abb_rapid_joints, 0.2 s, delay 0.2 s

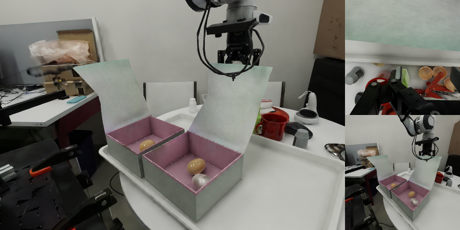R joints 1 45 -4 -77 -1 117 -6, 713 -38 236, -11 -5 -99, -9 99 -4, 66. Camera 142 -382 390, 59 71 -39, 75 -66 -6
MoveAbsJ [1.1,45.5,-4.4,-76.9,-1.3,117.0,-6.4], vmax, fine, tool0;
g_MoveTo 66.4;

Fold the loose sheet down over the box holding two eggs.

MoveAbsJ [-2.2,46.1,-4.0,-75.3,0.5,113.9,-8.5], vmax, fine, tool0;
g_MoveTo 66.7;
